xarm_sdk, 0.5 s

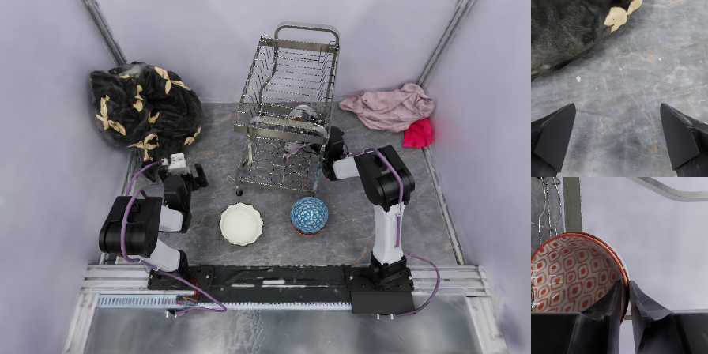R 534 -93 151, 81 59 -4, 6 -2 100, 7. L 355 320 69, 96 13 -24, 14 -99 4, 88. Camera -168 16 955, 49 3 -87, 1 -100 -3
right.set_servo_cartesian([534.3, -93.3, 150.5, 92.4, -2.9, 125.9])
right.set_gripper_position(72)
left.set_servo_cartesian([354.7, 319.9, 68.6, 169.5, -75.8, 18.3])
left.set_gripper_position(850)

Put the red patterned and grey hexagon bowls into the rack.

right.set_servo_cartesian([525.9, -97.5, 137.6, 95.6, -5.2, 125.6])
right.set_gripper_position(0)
left.set_servo_cartesian([354.8, 320.0, 68.8, 169.4, -75.9, 18.4])
